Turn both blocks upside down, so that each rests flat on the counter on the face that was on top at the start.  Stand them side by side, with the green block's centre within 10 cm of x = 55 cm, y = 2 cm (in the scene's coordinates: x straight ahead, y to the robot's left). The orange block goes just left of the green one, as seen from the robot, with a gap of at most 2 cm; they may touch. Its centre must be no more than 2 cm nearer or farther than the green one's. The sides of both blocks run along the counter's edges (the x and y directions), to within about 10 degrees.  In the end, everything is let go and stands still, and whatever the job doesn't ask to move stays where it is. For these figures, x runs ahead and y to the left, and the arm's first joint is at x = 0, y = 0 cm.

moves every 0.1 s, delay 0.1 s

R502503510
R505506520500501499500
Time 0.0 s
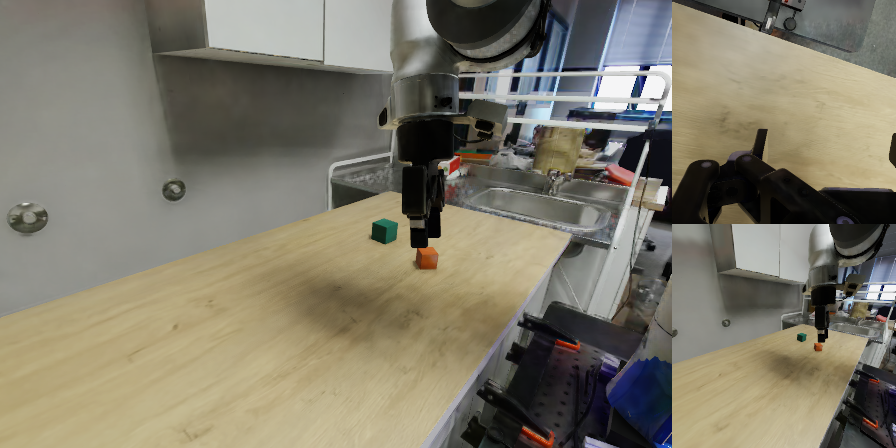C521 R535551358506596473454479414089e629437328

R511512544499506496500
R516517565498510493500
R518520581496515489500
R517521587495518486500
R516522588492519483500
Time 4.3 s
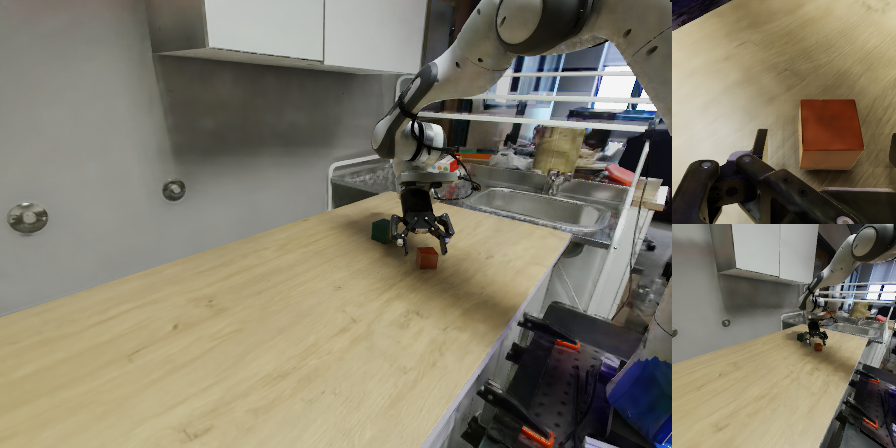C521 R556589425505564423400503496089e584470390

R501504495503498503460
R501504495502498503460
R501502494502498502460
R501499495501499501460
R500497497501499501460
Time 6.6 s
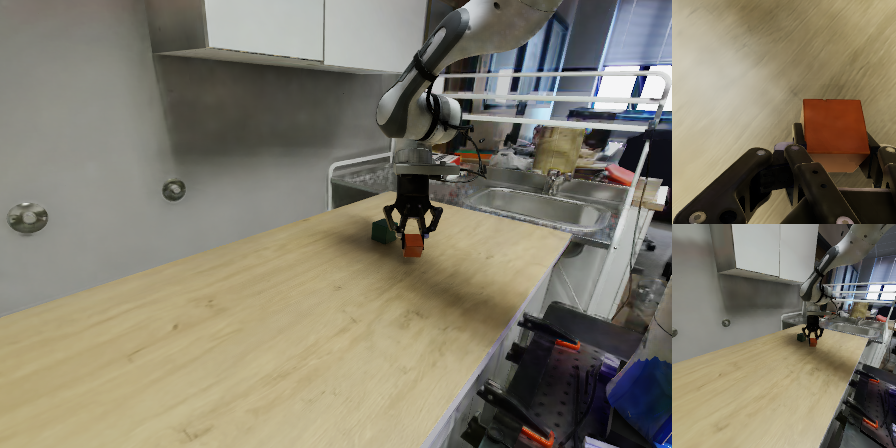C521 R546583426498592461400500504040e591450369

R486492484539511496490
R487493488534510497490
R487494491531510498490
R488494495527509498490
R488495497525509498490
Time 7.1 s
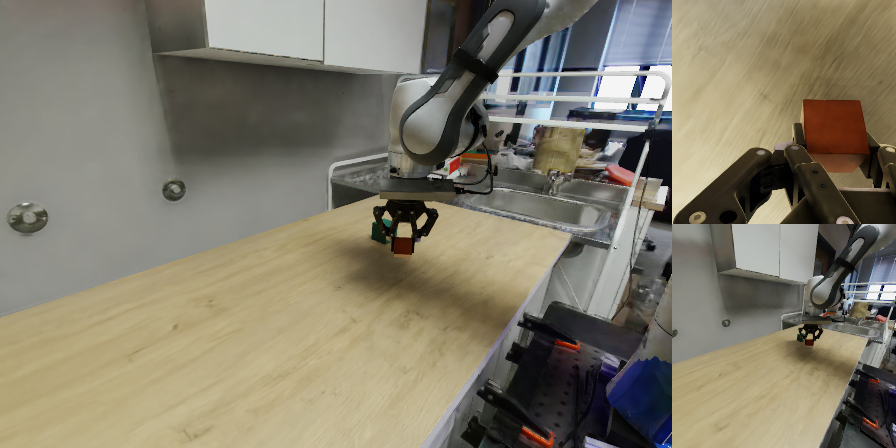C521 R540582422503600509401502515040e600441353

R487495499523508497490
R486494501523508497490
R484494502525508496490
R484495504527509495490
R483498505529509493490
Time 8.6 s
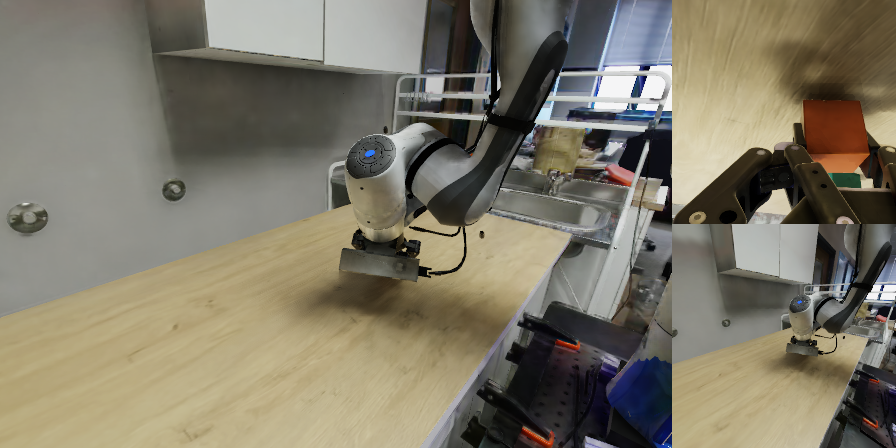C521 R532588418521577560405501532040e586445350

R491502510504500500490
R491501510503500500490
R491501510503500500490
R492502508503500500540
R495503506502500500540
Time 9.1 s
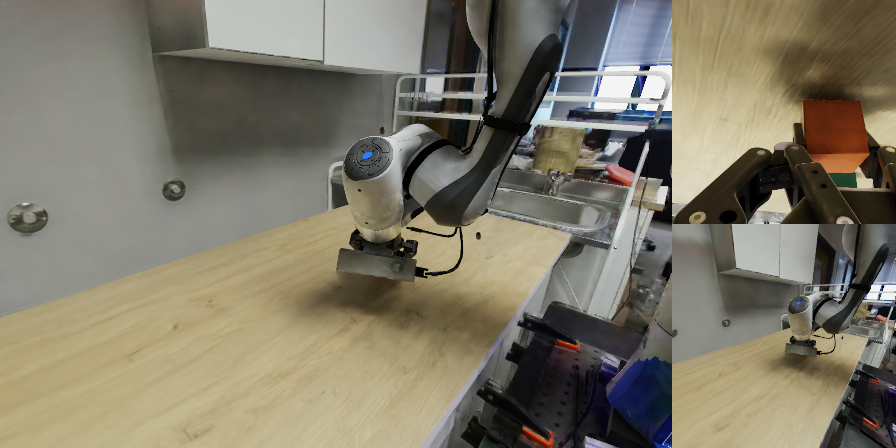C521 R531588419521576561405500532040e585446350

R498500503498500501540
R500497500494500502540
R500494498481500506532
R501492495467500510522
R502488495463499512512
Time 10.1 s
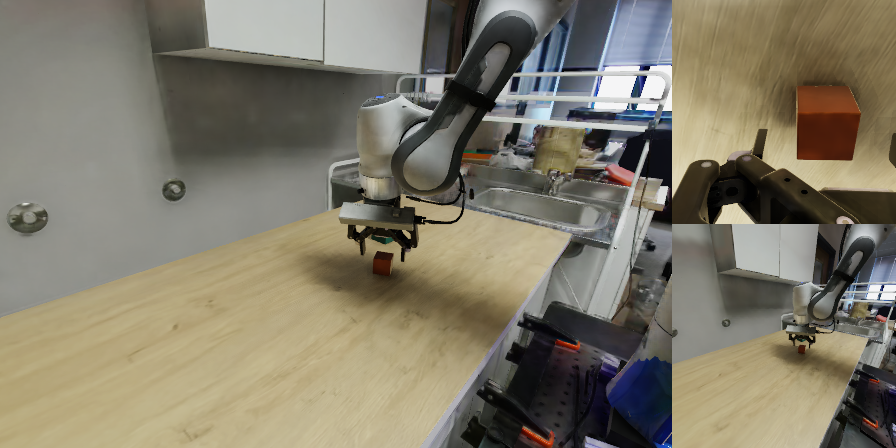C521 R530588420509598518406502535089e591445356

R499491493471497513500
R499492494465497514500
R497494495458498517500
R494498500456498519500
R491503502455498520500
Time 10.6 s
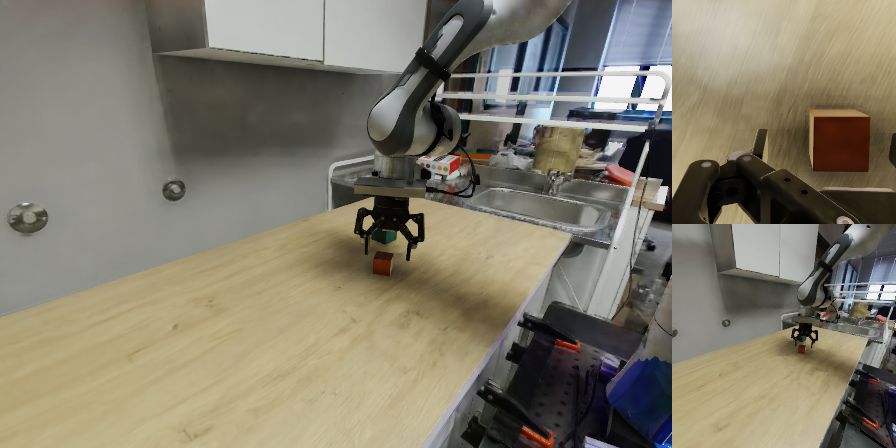C521 R531586416495597476406504534089e593447363

R488507503456499520500
R485510504457499519500
R484510505470500516500
R483508507482500512500
R484502505491500509500
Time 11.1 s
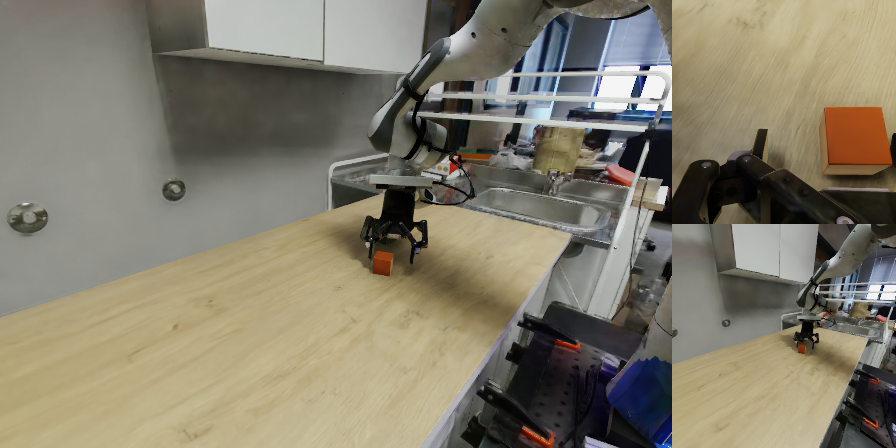C521 R533590415481571432406505532089e590460383

R485494503496500507500
R487489503498500506500
R491487503499501506500
R493489503499501505460
R495491503499501505460
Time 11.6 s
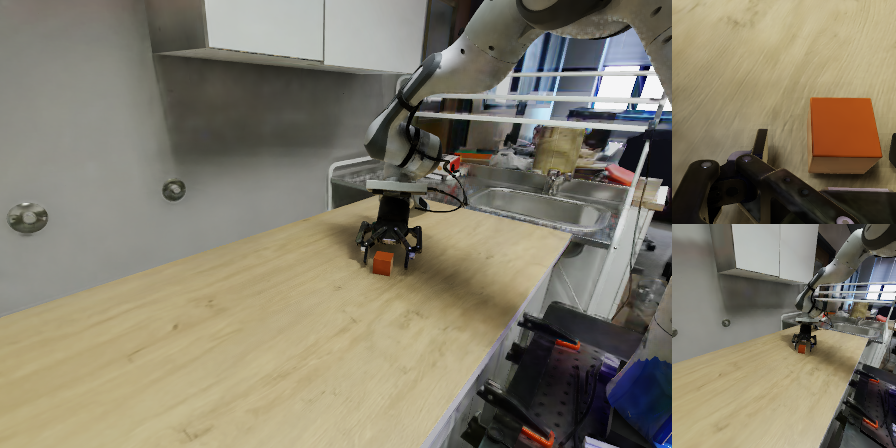C521 R530592415480567429405504531088e588465388

R496493503500501504460
R498495502500501503460
R500496501500501502460
R500497499500500501460
R500497499500500501460
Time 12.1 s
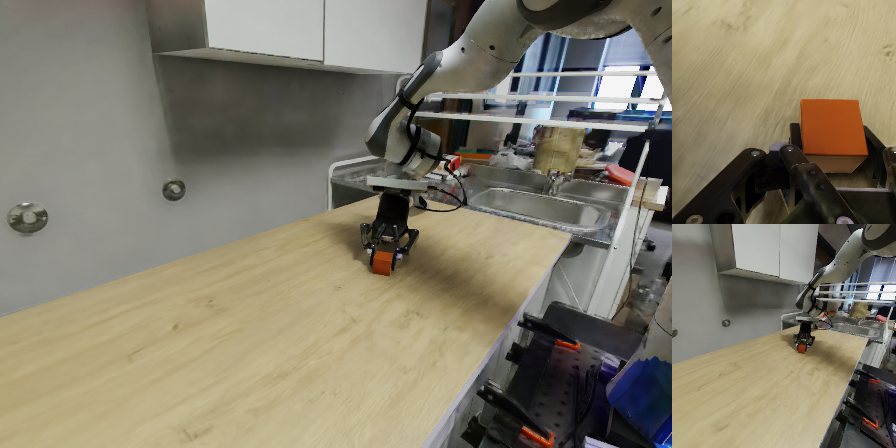C521 R529590416477566428405501532043e589465388

R500498499500500500461
R500498499500500500461
R500498499500500500461
R500498499
R500498499
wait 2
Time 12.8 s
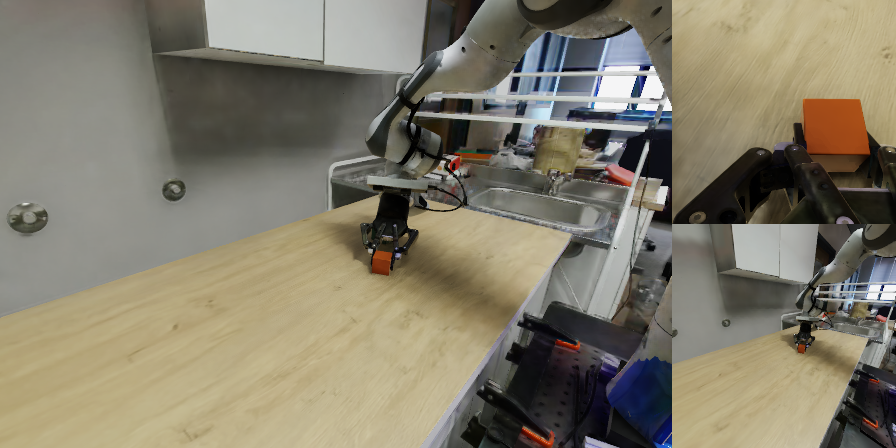C521 R528590416476566428405501532040e589465388

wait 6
R501492499
R500484500502501500490
R495478499511503496490
R490475499521506492490
R484480496531509487490
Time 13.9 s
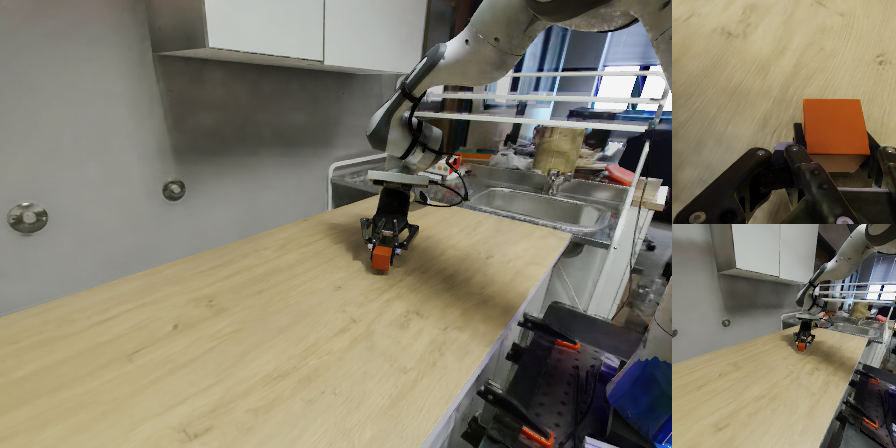C521 R528587417476568431406499533040e590461384

R483485493537510483490
R485491491540510481490
R487495491540511480490
R490498494537511482490
R490499498534510483490
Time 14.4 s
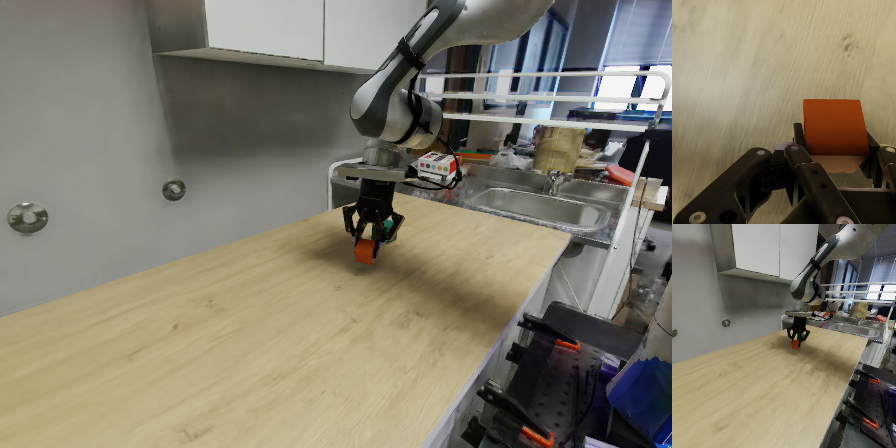C521 R519583415487595471410501544040e590448364

R490499502530509485490
R488499505529509486490
R485499506528509486490
R482499505529509485490
R478499505530509483490
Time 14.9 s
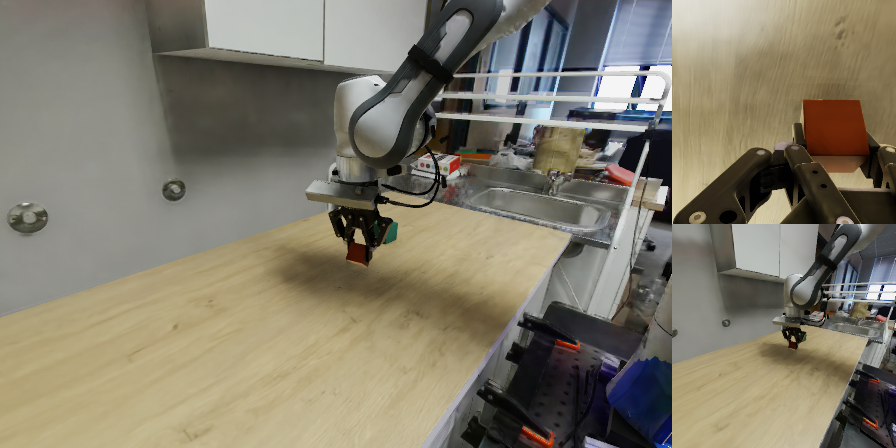C521 R516582413508599508416502554040e588446354

R474500505532510480490
R470503508533510477490
R467506511534510476490
R469515513527507482490
R472523516520504488490
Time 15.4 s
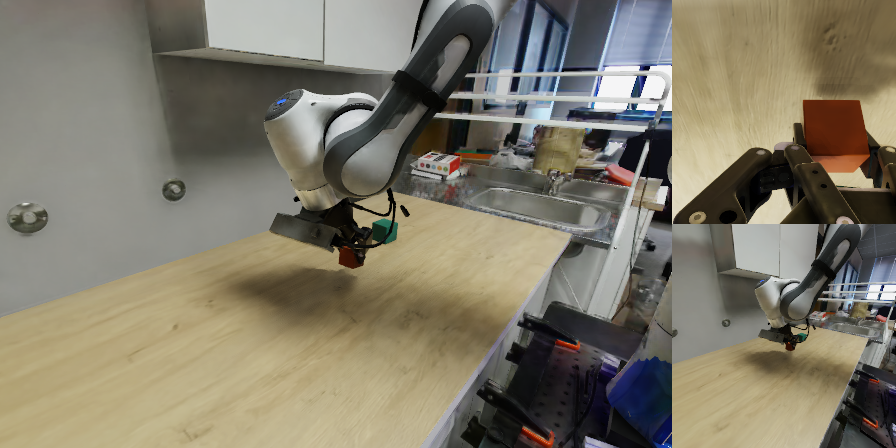C521 R511581409536585539424503565040e576451348

R479525518512501494490
R485522519508500496490
R487515516506499498490
R487511512505499499490
R487507509505498500490
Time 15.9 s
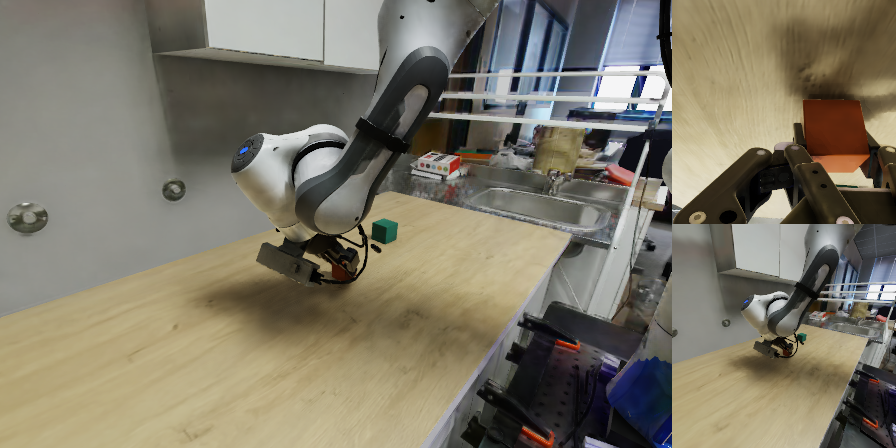C521 R509589411544577546426503567040e564459347

R487505508505498500490
R488505508504498500490
R488505508504498500490
R488505508504498500490
R488505508504498500490
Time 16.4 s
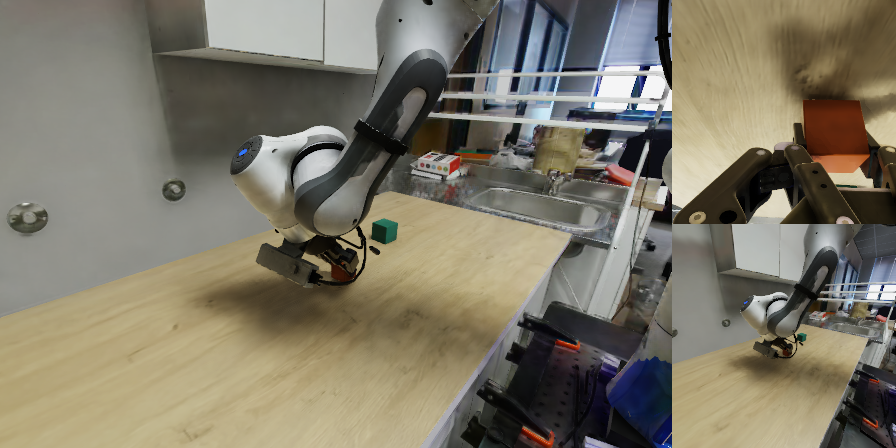C521 R508589412544577546426502568040e564460348

R489505506503498500490
R492505504
R494505502
R496505501
R497505500
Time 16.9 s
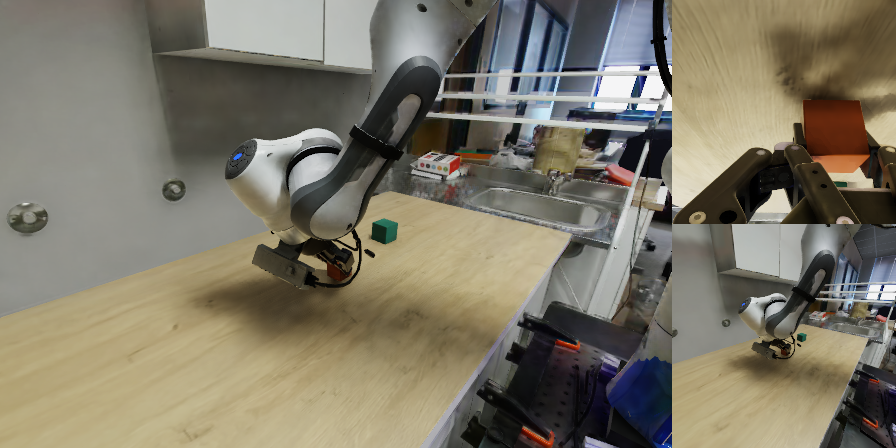C521 R506589413544575549425500567040e562461347

R498505500
R498505500
R499505500
R499505499
R499504499
R499504499500500500540
R499503499500500500540
R499503499500500500540
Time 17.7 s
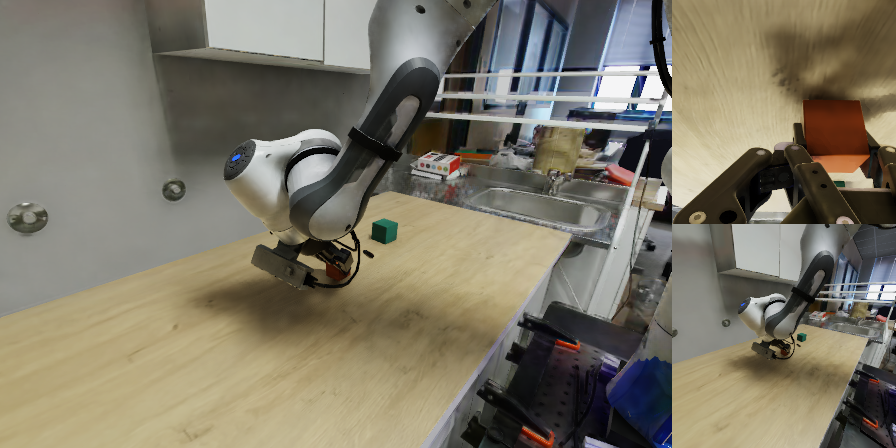C521 R506589414544575549425500567043e562462347

R499502499500500500540
R497488497500500501531
R495476495500500501522
R498452500500500501512
R504431504499501500500
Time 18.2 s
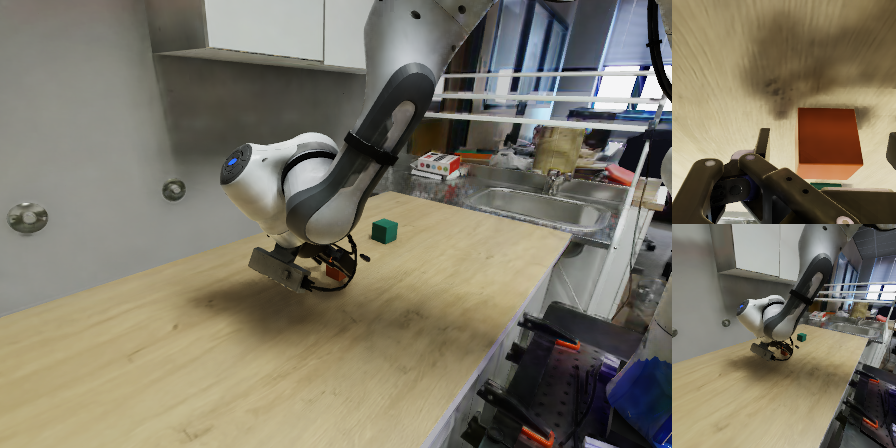C521 R504589413544575550425499566087e561462347

R521433526498502500500
R536443544497502499500
R549464559497502499500
R557481566496502498500
R557492567496501499500
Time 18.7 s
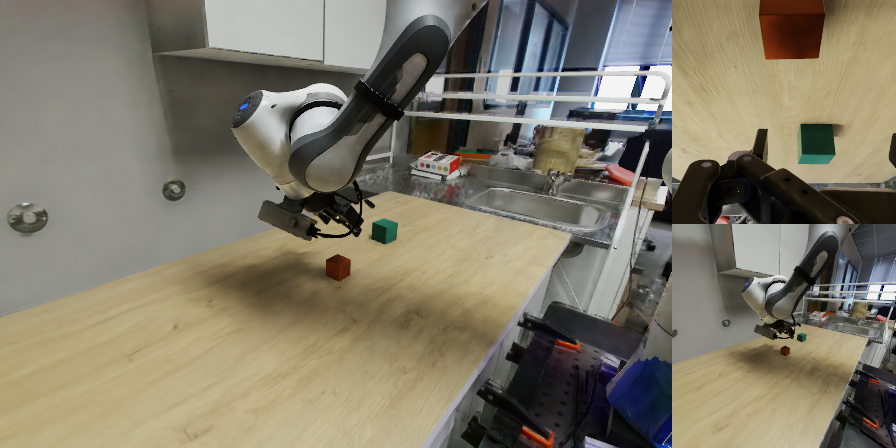C521 R510571429546574550428497570089e569456349

R554497566496500500500
R546500557496499500500
R540503548496499500500
R526505529497499500500
R515508515497498500500
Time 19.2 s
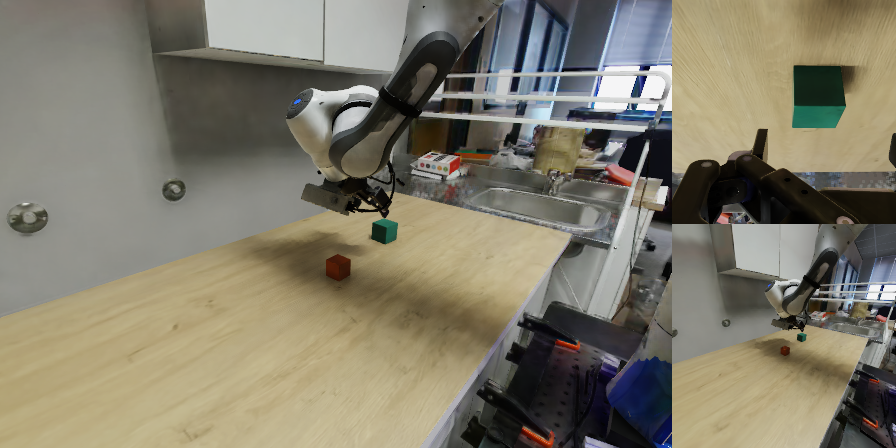C521 R528570454548574547431498573089e573455357

R506506504497497500500
R502504499497497500500
R502501498497497500500
R502499498497498500500
R503498498497498500500
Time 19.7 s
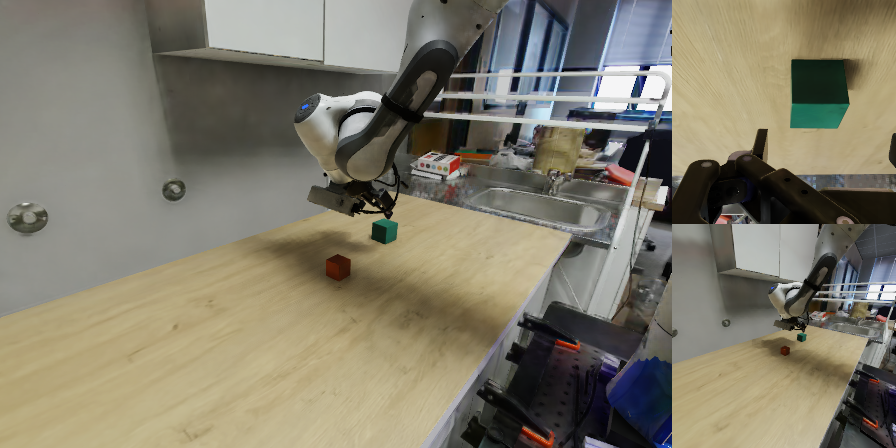C521 R530572457548574547432498573089e572456359

R503498498497498500500
R503498498498498500500
R502498498
R502498498
R502498497
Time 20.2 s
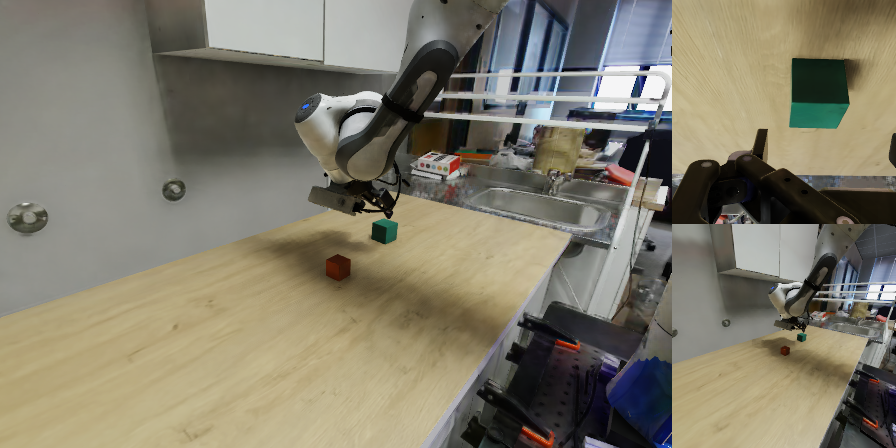C521 R530572457548574547430500572089e572456359

R502498497
R502499497
R501500498
hold
hold
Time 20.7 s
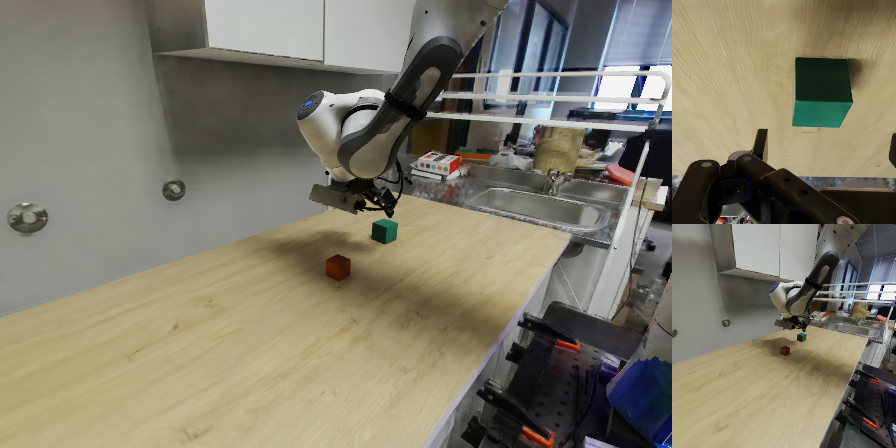C521 R531572456547575546430500571089e573455359

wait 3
R502506503
R504511506
R509524513500501500500
R513536519500502499500
R515542521
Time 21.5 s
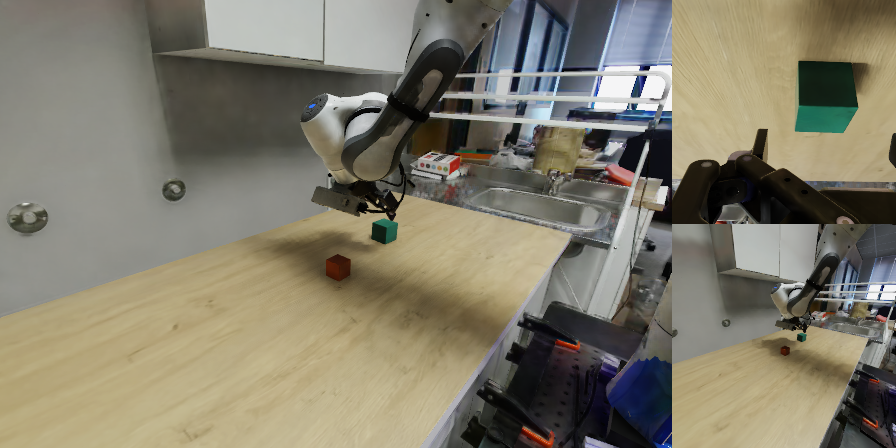C521 R532575457546576546430500571089e573456360

R515544522
R510535518
R506525516503501499500
R500514512504502499500
R497506510504502500500
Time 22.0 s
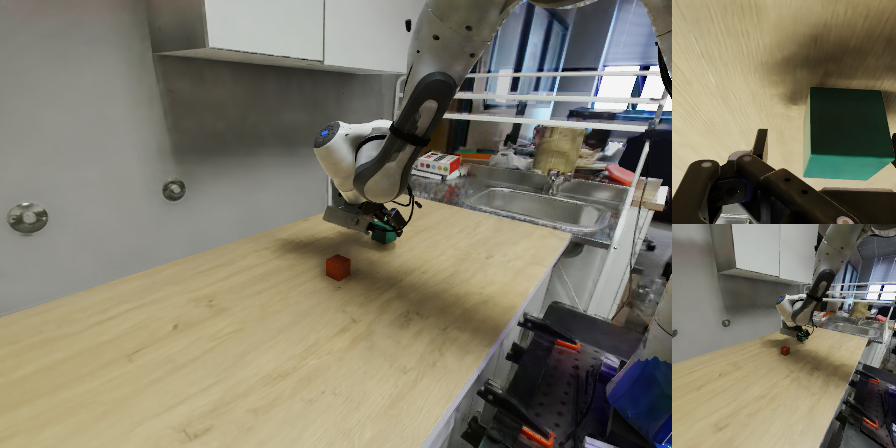C521 R539588461547577544430502572089e570461365

R496502509504502500500
R496501509504502500500
R497502509503502500460
R497503509503501499460
R497503508503501499460
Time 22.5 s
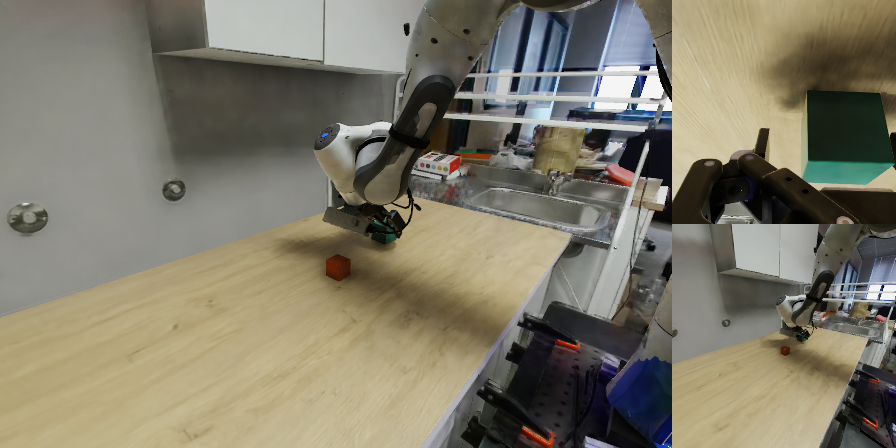C521 R538588462547577544431501572081e569462365

R498503505502501499460
R498502504502501499460
R499501503502501499460
R499501502501500499460
R499501501501500499460
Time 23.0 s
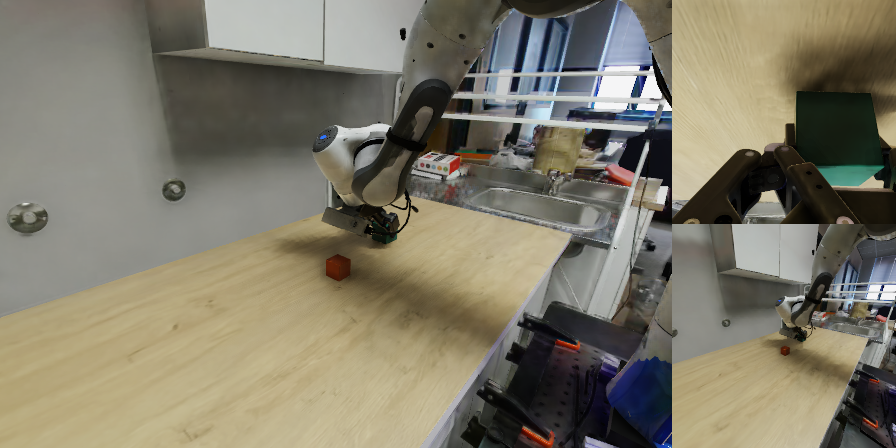C521 R538589464547576545431500573051e568463366

R500501500501500499460
hold
hold
R501502499
R501502499
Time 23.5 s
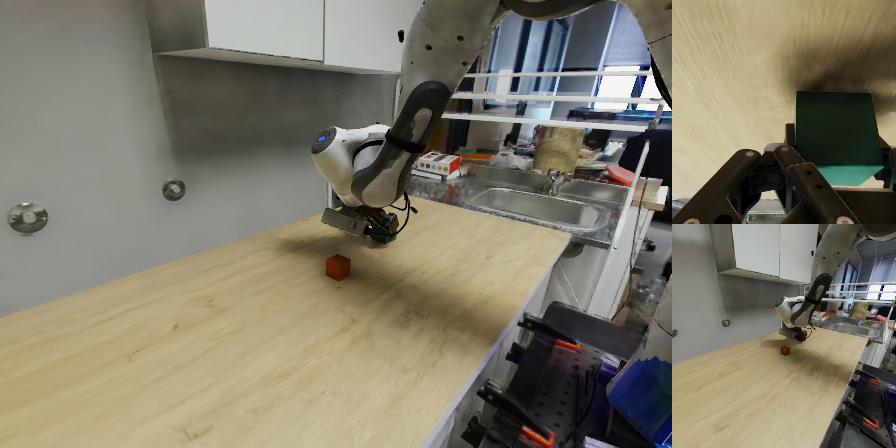C521 R537589464548575546431500572051e568463366

R501502499
R501501499
R500493498499500501490
R500485498
R497478493491500509490
R494471488484500517490
R491471481475499525490
R491473477470497531490
R492477473469496533490
R491481471469495534490
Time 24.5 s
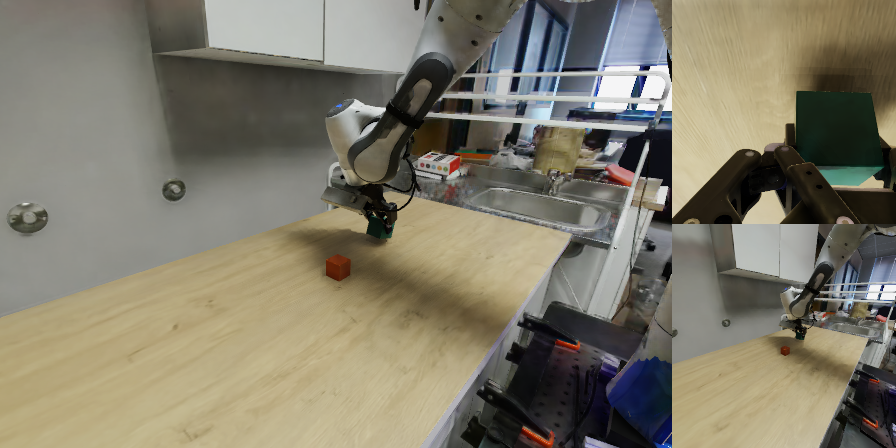C521 R534585461531591526433501574051e576458368

R489483470470495534490
R486484470472495534490
R486484471472495534490
R486483470471495534490
R484481471470495535490
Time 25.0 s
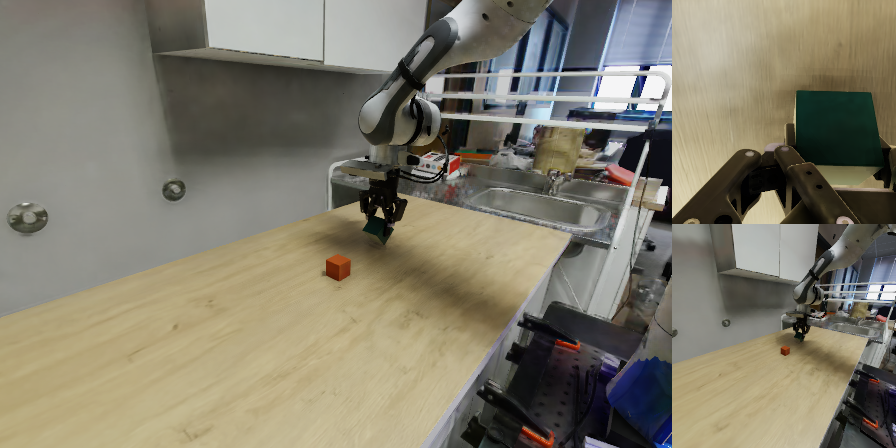C521 R530585451492599487432503573051e589455376

R482479476470496536490
R480483481471496535490
R479489485472497534490
R482498493481498527490
R484505499489499519490
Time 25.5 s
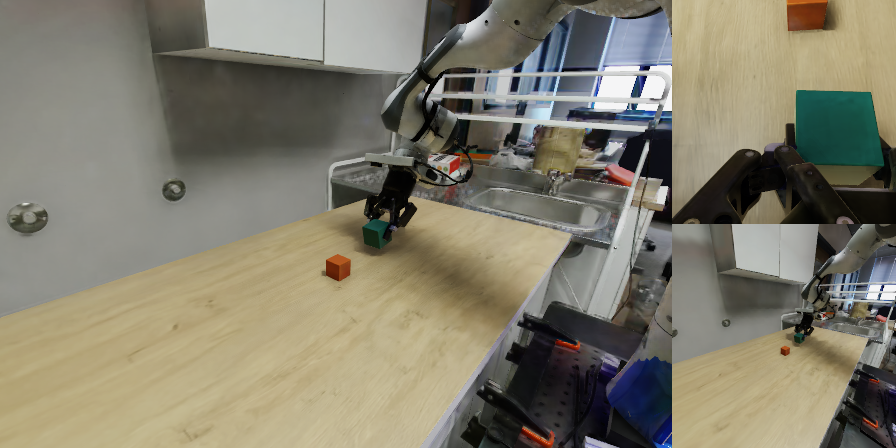C521 R527583440458576451429506570051e596459385

R486506503495499513490
R487503503499499509490
R489498504500499507490
R492496505501499506490
R494496505501500506490
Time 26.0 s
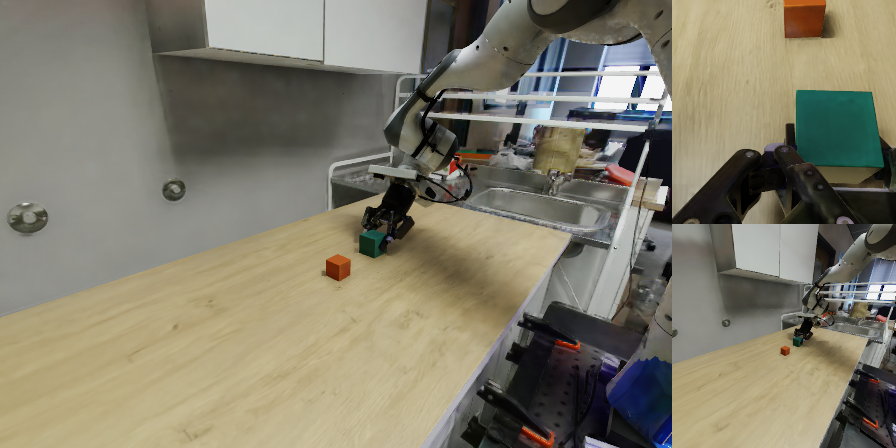C521 R525589439452568445428505569051e596466393

R495496504501500505490
R495496504501500505490
R495496504501500505490
R495496504501500505490
R495496504501500505490
R496497504501500504538
R497497504501500503538
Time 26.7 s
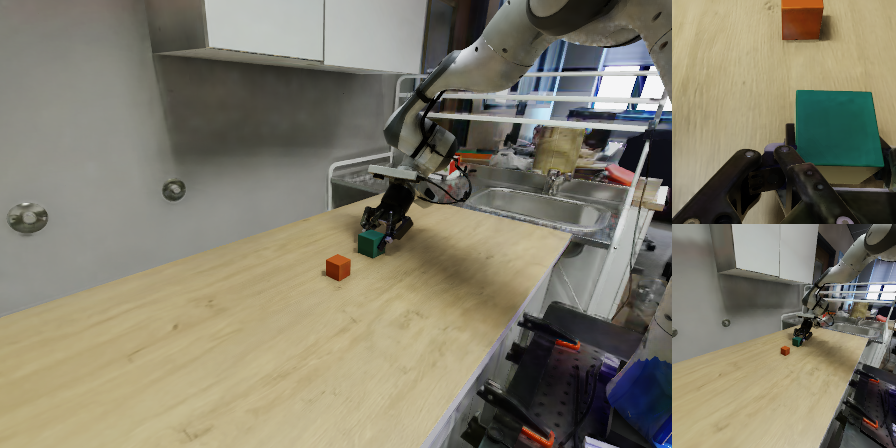C521 R524589440450567445427503569051e596467393

R499495503503500500538
R499492503506501497530
R501489503516501487520
R503486502525500477511
R506483497532500468500
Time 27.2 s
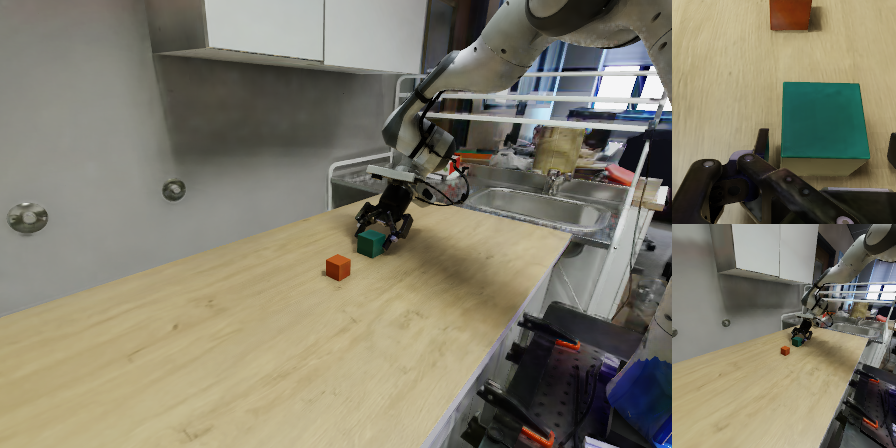C521 R523590443452572450428499569088e595466391

R507478492536500465500
R510478491537501464500
R514481491537502465500
R516486494538502467500
R516490497538502468500
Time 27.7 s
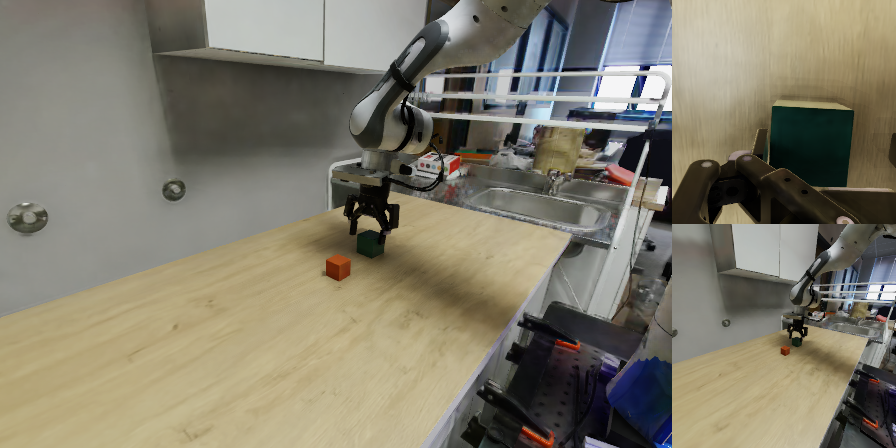C521 R522588443493599488426503567088e585455374

R514493499538502470500
R511494500537502471500
R507496502536501472500
R506499504535501472500
R503499507526501480500
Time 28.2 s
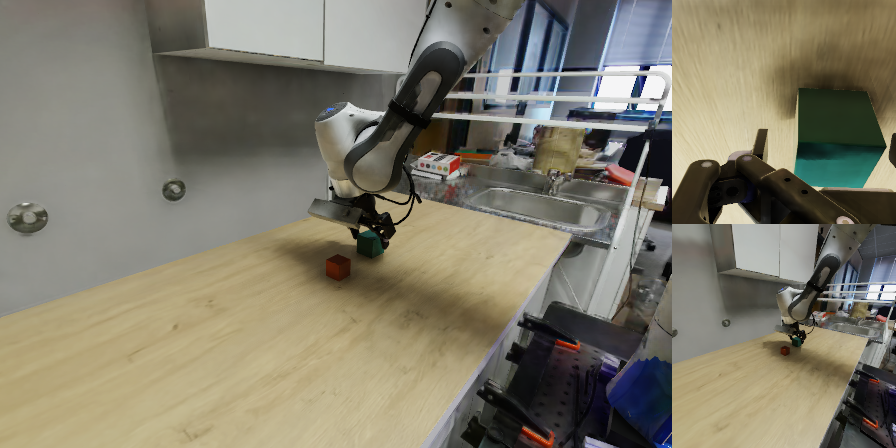C521 R526589442534589532427503568088e574455360

R500498510518501488500
R500494513511501495500
R502490514507501498500
R502487511505500499500
R500487506504500500500
